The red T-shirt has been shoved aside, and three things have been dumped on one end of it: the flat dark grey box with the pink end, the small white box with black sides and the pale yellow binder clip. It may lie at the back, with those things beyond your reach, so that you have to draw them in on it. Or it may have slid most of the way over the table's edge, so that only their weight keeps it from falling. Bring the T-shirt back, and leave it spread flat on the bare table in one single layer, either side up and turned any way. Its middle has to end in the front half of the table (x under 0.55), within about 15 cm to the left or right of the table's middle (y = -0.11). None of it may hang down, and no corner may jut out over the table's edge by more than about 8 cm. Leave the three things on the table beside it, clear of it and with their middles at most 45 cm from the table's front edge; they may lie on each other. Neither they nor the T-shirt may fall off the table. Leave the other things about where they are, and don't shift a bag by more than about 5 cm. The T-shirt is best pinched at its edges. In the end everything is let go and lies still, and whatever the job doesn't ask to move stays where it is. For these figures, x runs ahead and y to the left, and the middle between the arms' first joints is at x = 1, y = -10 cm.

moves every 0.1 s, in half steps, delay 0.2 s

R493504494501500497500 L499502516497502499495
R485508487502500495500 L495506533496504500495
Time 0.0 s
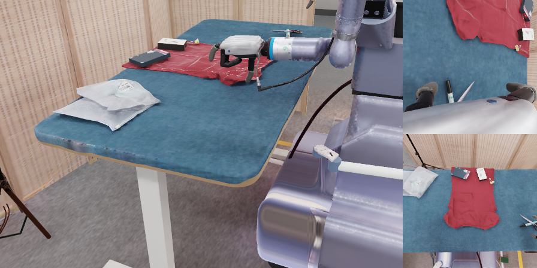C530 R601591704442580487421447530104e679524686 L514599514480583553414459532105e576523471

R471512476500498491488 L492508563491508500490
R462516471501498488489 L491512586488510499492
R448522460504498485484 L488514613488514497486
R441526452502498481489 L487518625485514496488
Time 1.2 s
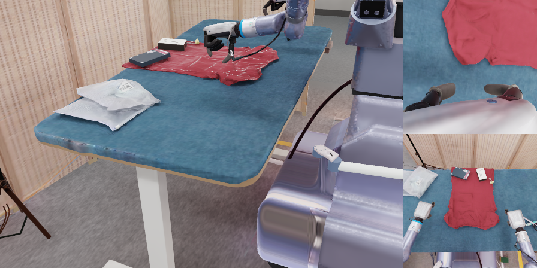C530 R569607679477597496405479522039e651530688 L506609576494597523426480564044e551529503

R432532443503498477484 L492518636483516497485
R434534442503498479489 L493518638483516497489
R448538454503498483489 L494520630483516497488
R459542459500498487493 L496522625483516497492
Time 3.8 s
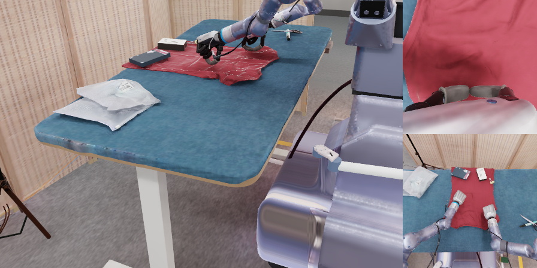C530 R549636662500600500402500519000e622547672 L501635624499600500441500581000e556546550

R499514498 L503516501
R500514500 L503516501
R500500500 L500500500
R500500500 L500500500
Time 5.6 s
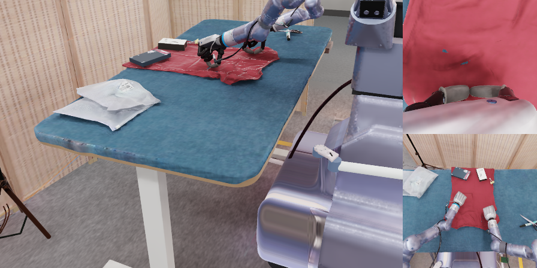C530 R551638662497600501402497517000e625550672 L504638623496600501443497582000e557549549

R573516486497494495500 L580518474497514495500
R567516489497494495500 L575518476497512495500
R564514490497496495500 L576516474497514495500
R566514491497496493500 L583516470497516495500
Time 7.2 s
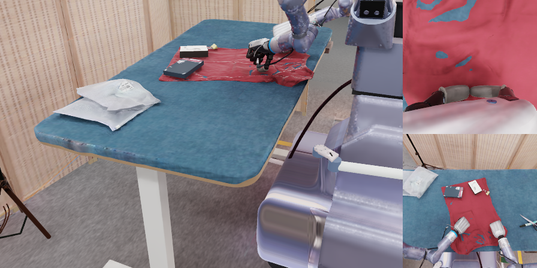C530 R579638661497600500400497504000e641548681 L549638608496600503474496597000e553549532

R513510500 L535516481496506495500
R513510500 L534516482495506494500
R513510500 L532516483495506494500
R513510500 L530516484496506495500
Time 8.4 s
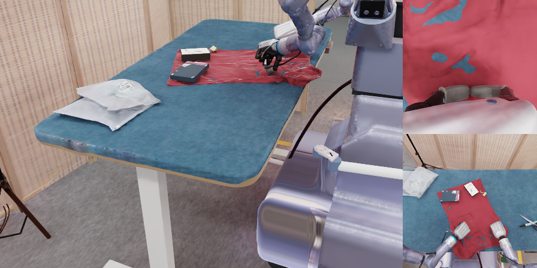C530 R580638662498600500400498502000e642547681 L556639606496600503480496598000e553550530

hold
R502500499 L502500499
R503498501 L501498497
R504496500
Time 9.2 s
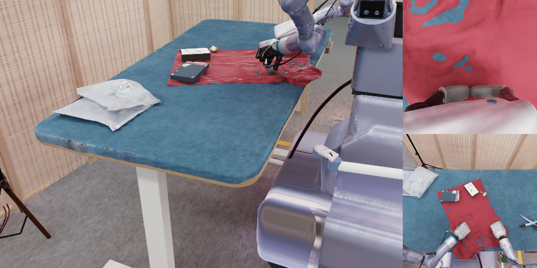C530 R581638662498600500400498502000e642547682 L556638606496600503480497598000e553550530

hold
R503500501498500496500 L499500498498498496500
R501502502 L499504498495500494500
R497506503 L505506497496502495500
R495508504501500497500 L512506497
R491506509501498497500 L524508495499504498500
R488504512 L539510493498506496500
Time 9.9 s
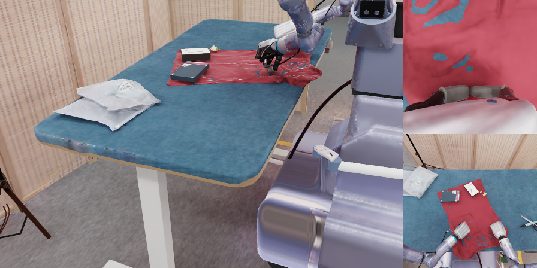C530 R581638662499600500400499502000e641546682 L556638606498600501480499598000e552549531

R483502515501496497500 L551512492498510496500
R479502516501494497500 L559512490497512495500
R474502514 L562512491497512495500
R469500510500496500500 L560512492497512495500
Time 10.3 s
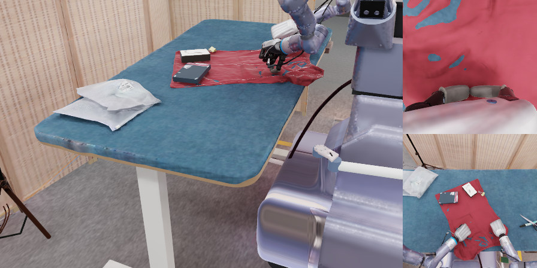C530 R577638664500600499400500499000e639544682 L561638606497600502484498599000e553550531

R465500505499494498500 L556512492497512495500
R461502502501494497500 L554512493495512494500
R457502498500494500500 L548512493496512495500
R454502495 L544512495496512495500
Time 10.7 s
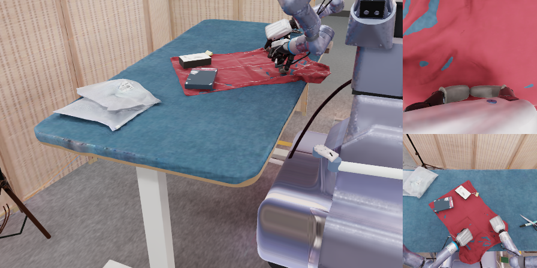C530 R570639665500600500400500496000e635542682 L569638606497600502491497600000e554552531

R448502488499494498500 L540512495496512495500
R446500483 L538514496496514495500
R443500478499494498500 L533514496496514495500
R440502475498494501500 L527514496496512495500
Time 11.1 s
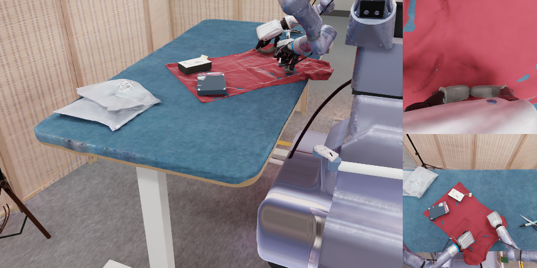C530 R561639664500600500400500493000e630542679 L573639606497600503498497600000e554552532

R437504469498494501500 L522512494496512495500
R438504467499494498500 L517512494494514496500
R444502464499494498500 L511512495494512496500
R454502468 L508512494495510498500
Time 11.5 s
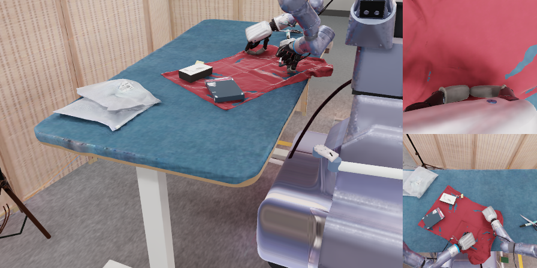C530 R548639660499600501401499490000e623542675 L575639608498600503504497600000e554550533

R463502473 L507512492495508498500
R479502479 L507512490495506498500
R483502482497496499500 L507512490495506498500
R482504480 L507512490497504497500
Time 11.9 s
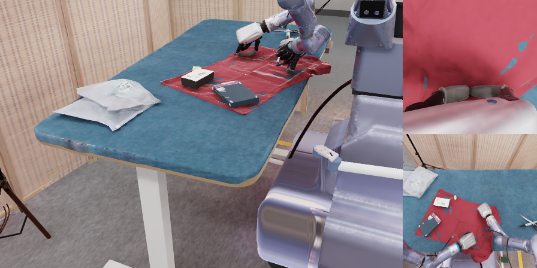C530 R541639656499600501401499489000e618543670 L575639608498600503509498600000e553549534

R482502480 L507514490497504497500
R487502482 L506514489495504498500
R488502484 L506514489495504498500
R491502486 L508514488495504498500
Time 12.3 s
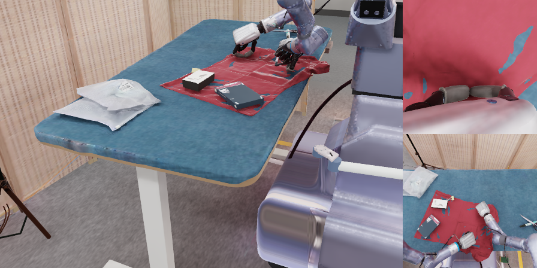C530 R537639655499600501401499488000e616544669 L574639609499600503510497599000e552548534

R493502485 L508512488495504498500
R491502484499496498500 L506512489495504498500
R488502484 L506514489495504498500
R494502487 L506514489495504498500
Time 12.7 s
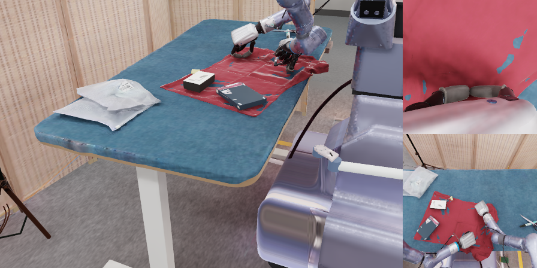C530 R535639653499600501401499487000e615544667 L574639609499600503511497599000e552547534

R499502489 L508514488493502499500
R500502491 L508514488493502499500
R500502491 L509514487494500496500
R500500500500500500500 L500500500500500500500
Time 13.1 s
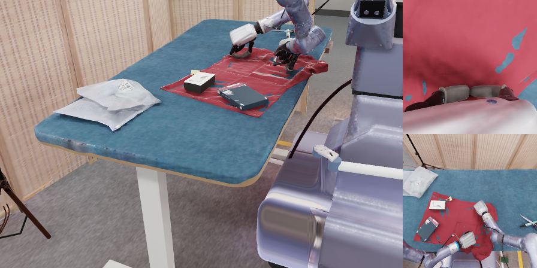C530 R535639653499600501401499487000e614544667 L574639609498600503513497599000e552547534

hold
R502498499 L501500497
R502496499 L501498497
hold
hold
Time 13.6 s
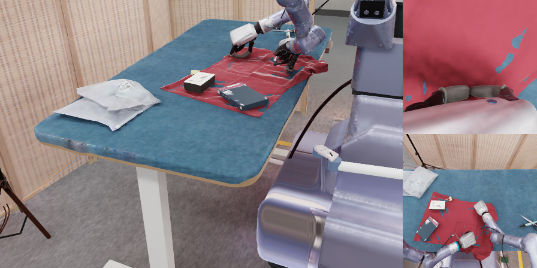C530 R535639653499600501401499487000e614544667 L574639609498600503513497599000e552547534

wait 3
L500500500497500497500
R499504498497500497500 L500502500494500496500
R486506489 L495506498
R472506482 L489506496
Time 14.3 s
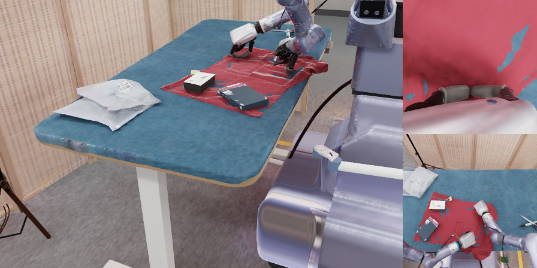C530 R535639653500600500401500487000e614544666 L574639609499600501513499599000e551546535

R469504475 L490508493
R473504475 L493510490
R478504477 L495512489
R484504479 L497514488
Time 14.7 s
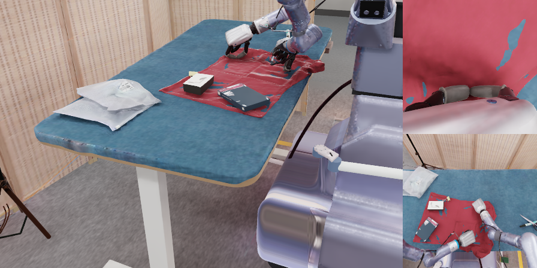C530 R529639651500600500401500487000e611544663 L571639609499600502512498599000e551545535

R491504484 L501514488
R493504485 L501514488
R491506486 L500514487
R491506484 L500514487
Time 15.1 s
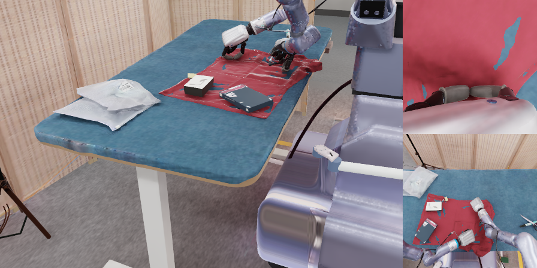C530 R526639649500600500401500487000e609545660 L570639609499600503512497599000e551545534

R491504484 L501514484
R492502484 L503514483
R495502485 L504516485
R498502490 L507516486
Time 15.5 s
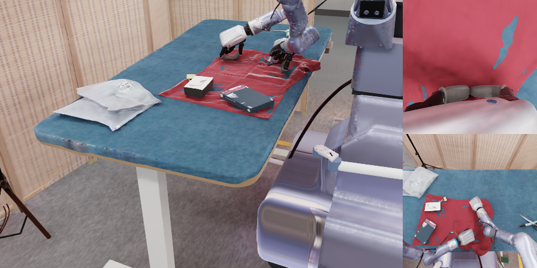C530 R524639648500600500401500487000e608545658 L569639609499600503512497599000e551545534

R500504491 L507516486
R500504491 L507514486
R500504491 L507514486
R500500500 L500500500500500500500
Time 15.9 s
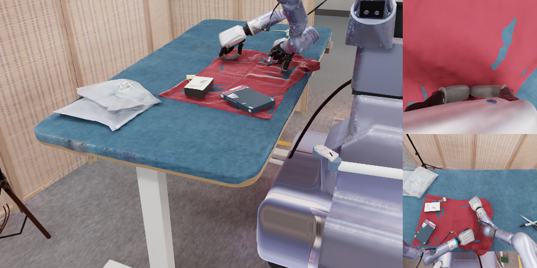C530 R523639647500600500401500487000e608545658 L569639609499600503512497599000e551545534

R500500500500500500500
R502500499 L501500497
hold
hold
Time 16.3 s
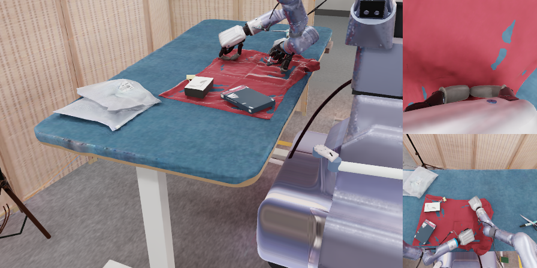C530 R523639647500600500401500487000e608545658 L569639609499600503512497599000e551545534

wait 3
R503490501 L500484500
R504480500 L500468500
R503460503 L498438505
R502442504 L494416507
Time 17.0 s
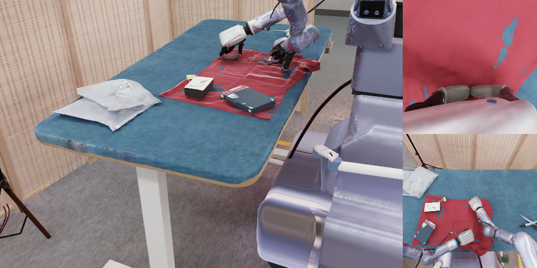C530 R524638647501600500401501487000e608542660 L570637608499600501512499599000e549541533

R503428507 L482418504
R507424510 L472430497
R516430517501502502514 L464450493503488501514
R523436522501502502506 L460464490503478501509
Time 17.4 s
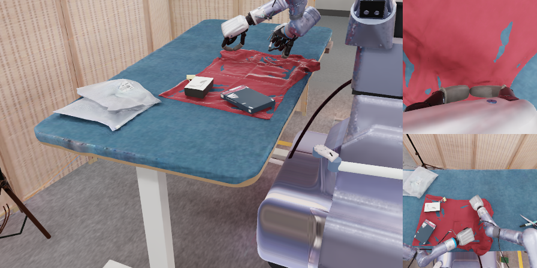C530 R527625647501600500401501487000e608532665 L568622607500600502512498599000e546532531

R538450529501506502506 L439478477503464501515
R546458538501510502508 L419486467503456501514
R561468547501512502514 L396492455503450501523
R569470554502512504514 L387492451503446501519
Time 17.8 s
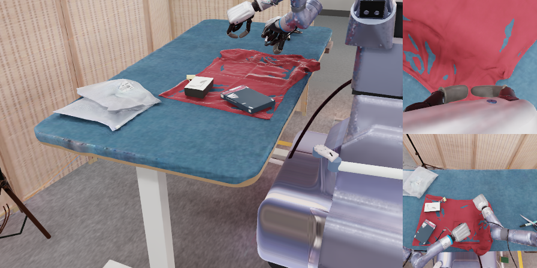C530 R535615652501600500400501490005e612521672 L556618602499600501489498599013e545528527

R574474556501512502518 L382492449502444504526
R574472556499512503514 L382494449502444504520
R574472556499512503519 L382494449503444501526
R575474558501512502515 L381494447503444501520
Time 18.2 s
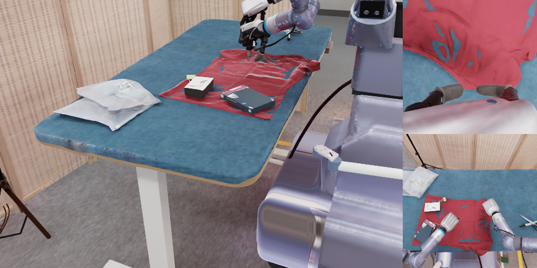C530 R551610663501600499400501499024e621516680 L534618590498600501452498588043e545528522

R574474556501512502519 L381492447502444504526
R576474555501512502515 L384492448502444504520
R576472555503512501519 L393494454502448504524
R576472555503512501515 L400494460501452502518
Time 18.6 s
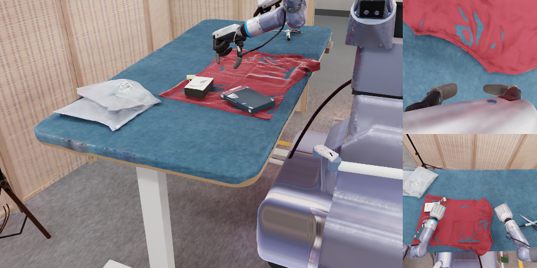C530 R567606674501600499400501507045e634510686 L510618578498600500421498561074e545529522

R570474551502512504518 L428496474501460502517
R564476548501510502514 L454496486503470501512
R552480537501508502513 L470504492503484501507
R543484531501506502510 L467506491501494502500
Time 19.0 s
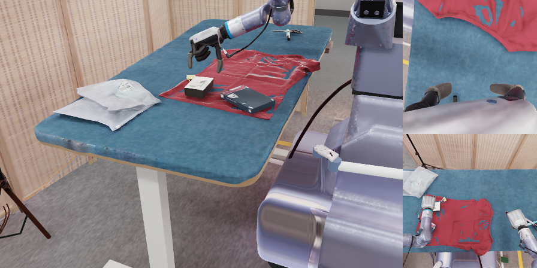C530 R583601684501600499401501516065e646504688 L495618571498600499407498536097e545530525

R529488520501504502509 L482514495
R517490514503502501506 L493516499
R504494505 L499512503
R499496503 L497502503
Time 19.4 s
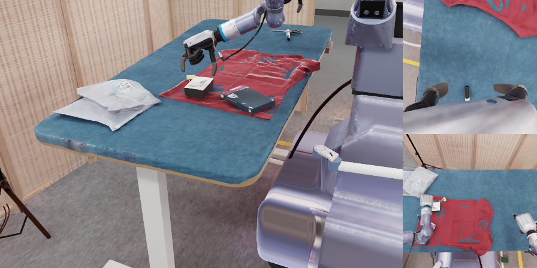C530 R590599689501600500402501519073e652500688 L491621570498600500406498533097e546531526

R496496502 L496496502
R496496502 L496496502
R496496502 L496496502
R496496502 L496496502
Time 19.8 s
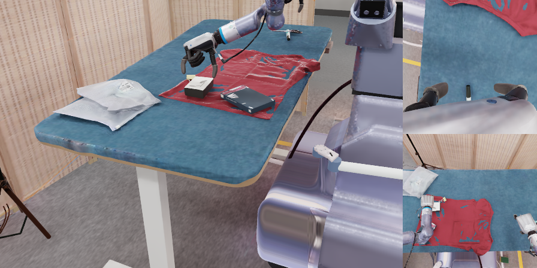C530 R590599689501600500402501519073e653500688 L491622570498600500406498534097e546532527

R496496502 L498496501
R496498502
hold
hold
hold
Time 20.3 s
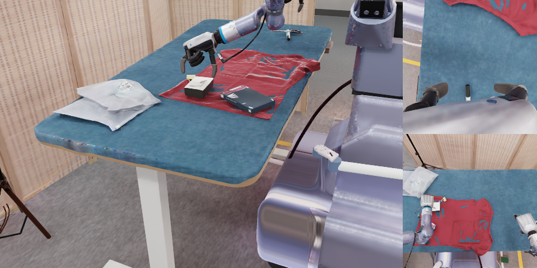C530 R590599690500600500402500519073e653500688 L491621570497600500406497533097e546533527

hold
L498514501
L498528501
L503546497
L503556497500500500500
L503548497
L505538497
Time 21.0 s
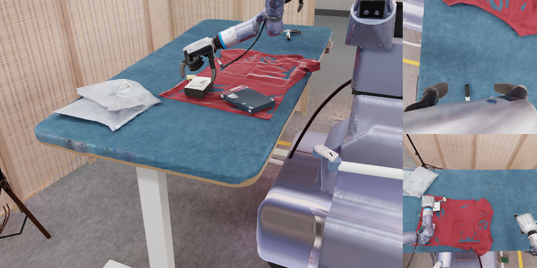C530 R590599689500600500402500519073e653500688 L490628570496600501406496533097e548538528

L504520498500500500460
L504510498500500500460
L499502498500500500460
L498500496500500500463
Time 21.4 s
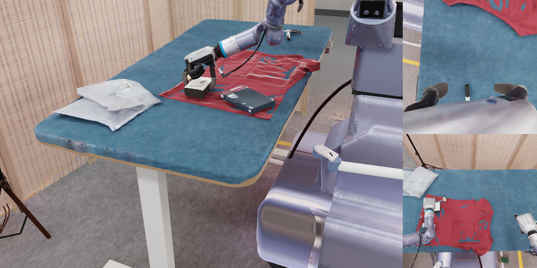C530 R590599689500600500402500519073e653500688 L491633570496600501406496533061e549542529

L498500496500500500466
L499500498500500500466
L500500500500500500466
hold
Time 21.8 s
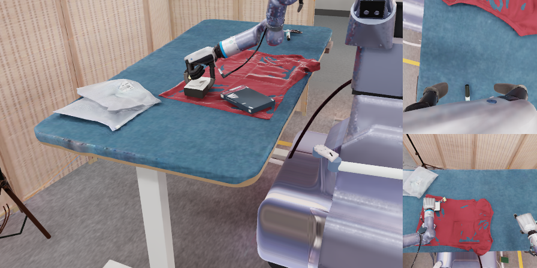C530 R590599689500600500402500519073e653500688 L491633570496600501406496533061e549541528

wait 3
L500482500499500498490
L500466500498500496490
L494446496498500496490
L491438491498500496490
L483450468499496498490
L479468450500494500490
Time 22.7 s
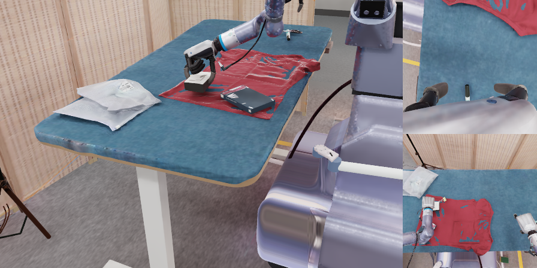C530 R590599689500600500402500519073e653500688 L491625568500600499406500534061e547535525

L473486418500490500490
L468496396498488501490
L465498380498488501490
L462498379500488500490
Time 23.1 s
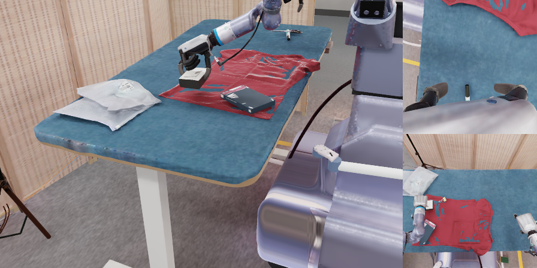C530 R590599689500600500402500519073e653500688 L486621554500600499404500528061e546528517

L459498373498488501490
L460498375498488501490
L464498378498488501490
L463498376498488501490
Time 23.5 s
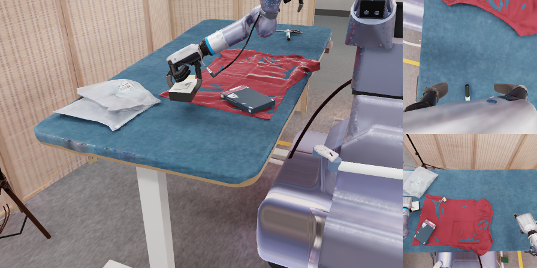C530 R590599689500600500402500519073e653500688 L478621530500600500402500520061e549525505

L469502389498488501490
L472506401497488499490
L481520436497494499490
L490532459
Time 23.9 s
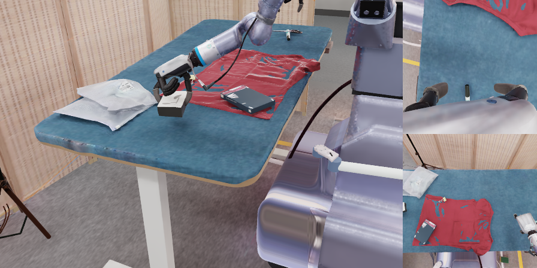C530 R590599689500600500402500519073e653500688 L471621507500600499401500511061e552526498

L500550487
L501554497
L503546505
L504536505
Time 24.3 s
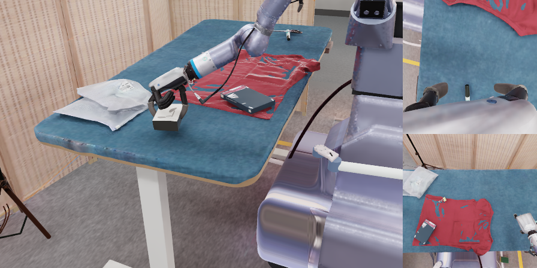C530 R590599689500600500402500519073e653500688 L469629502500600498401500511061e553532497

L501518502502500499539
L501506502502500499539
L498498501501498502525
L500500500500498500506
